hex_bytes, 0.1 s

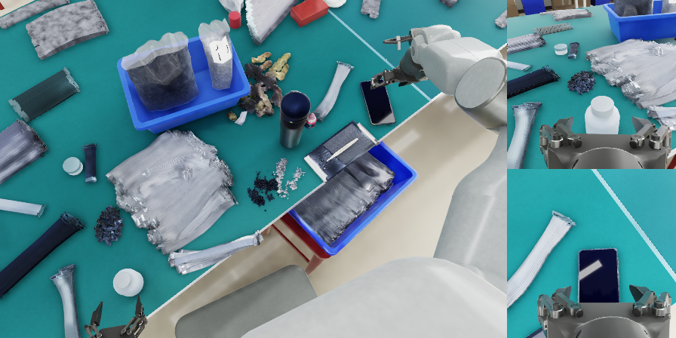R 406 959 692, -4 94 33, 99 0 12, 88. L -319 954 70, -14 54 83, 99 0 17, 89. Camera 1051, 0 92 40, 100 0 0

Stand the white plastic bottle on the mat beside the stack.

80080080080080080000180680180B800800800000
